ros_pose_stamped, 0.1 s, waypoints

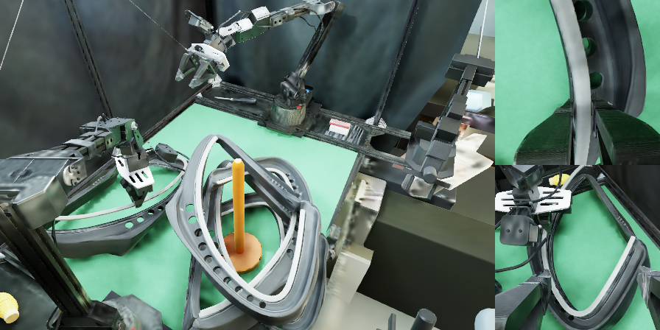R 183 -98 308, 27 91 -33, 94 -32 -12, 59. L 161 192 102, -2 12 -99, -91 42 7, 11. Camera -335 523 723, 34 -65 -68, -89 -47 1
right_pose: {position: {x: 0.1830, y: -0.0985, z: 0.3084}, orientation: {x: -0.681, y: -0.446, z: -0.442, w: 0.376}}
right_gripper: {position: 0.0590}
left_pose: {position: {x: 0.1609, y: 0.1916, z: 0.1022}, orientation: {x: -0.538, y: 0.841, z: 0.056, w: 0.026}}
left_gripper: {position: 0.0111}

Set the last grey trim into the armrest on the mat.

right_pose: {position: {x: 0.1829, y: -0.0980, z: 0.3118}, orientation: {x: -0.679, y: -0.447, z: -0.444, w: 0.377}}
right_gripper: {position: 0.0595}
left_pose: {position: {x: 0.1591, y: 0.1964, z: 0.0971}, orientation: {x: -0.537, y: 0.841, z: 0.063, w: 0.024}}
left_gripper: {position: 0.0000}
